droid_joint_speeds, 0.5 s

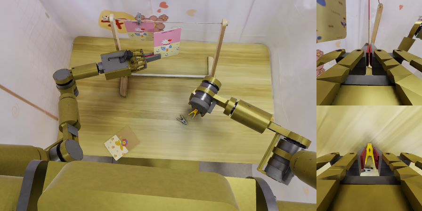R joints -71 93 -157 72 16 -82 -75, 386 -157 40, 1 0 -100, -66 -75 -1, 18. L joints -97 -109 -123 68 -64 -91 -77, 511 35 303, 34 -94 -6, -91 -35 21, 1. Camera 66 -11 1170, 28 2 -96, 9 -100 0

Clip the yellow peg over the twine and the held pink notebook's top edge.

[-0.04, -0.05, -0.06, 0.10, -0.01, -0.02, -1.37, 0.79, 0.00, 0.00, 0.00, 0.00, 0.00, 0.00, 0.00, 1.00]
